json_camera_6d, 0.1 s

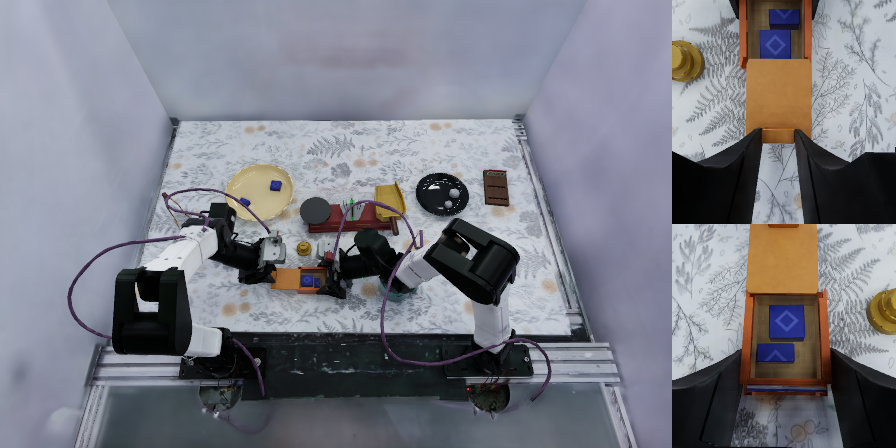R -42 140 1005, -92 19 34, 0 -87 49, 64. L -157 125 974, 74 35 58, -2 86 -50, 26. Camera 968, -2 -50 -87
{"right": {"position": [-0.042, 0.140, 1.005], "rotation": [-0.392, -0.453, -0.801, 0.004, -0.871, 0.491], "gripper": 0.064}, "left": {"position": [-0.157, 0.125, 0.974], "rotation": [0.675, -0.360, -0.645, -0.018, 0.865, -0.502], "gripper": 0.026}}

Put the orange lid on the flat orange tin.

{"right": {"position": [-0.040, 0.142, 1.007], "rotation": [-0.409, -0.462, -0.787, 0.005, -0.863, 0.504], "gripper": 0.023}, "left": {"position": [-0.158, 0.126, 0.982], "rotation": [0.683, -0.354, -0.639, -0.014, 0.868, -0.496], "gripper": 0.000}}
